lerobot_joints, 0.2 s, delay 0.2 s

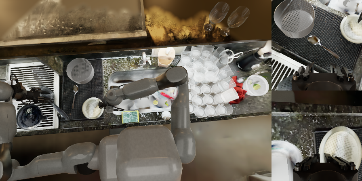R joints 26 81 -77 105 3 -10 -51, 273 215 225, -7 40 -92, 8 92 39, 14. L joints 27 6 3 -84 -26 15 87, 356 521 366, 11 -37 -92, -90 -43 7, 45. Camera 111 -14 1377, 23 -2 -97, -8 -100 0
{"right_j1.pos": 26.4, "right_j2.pos": 80.9, "right_j3.pos": -76.7, "right_j4.pos": 104.6, "right_j5.pos": 2.9, "right_j6.pos": -10.0, "right_j7.pos": -51.1, "right_grip.pos": 15, "left_j1.pos": 27.5, "left_j2.pos": 6.5, "left_j3.pos": 3.1, "left_j4.pos": -84.1, "left_j5.pos": -25.7, "left_j6.pos": 15.0, "left_j7.pos": 87.0, "left_grip.pos": 50}

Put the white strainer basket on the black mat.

{"right_j1.pos": 25.6, "right_j2.pos": 80.8, "right_j3.pos": -76.0, "right_j4.pos": 104.6, "right_j5.pos": 2.1, "right_j6.pos": -10.0, "right_j7.pos": -51.9, "right_grip.pos": 0, "left_j1.pos": 27.5, "left_j2.pos": 6.5, "left_j3.pos": 3.1, "left_j4.pos": -84.1, "left_j5.pos": -25.7, "left_j6.pos": 15.0, "left_j7.pos": 87.0, "left_grip.pos": 50}
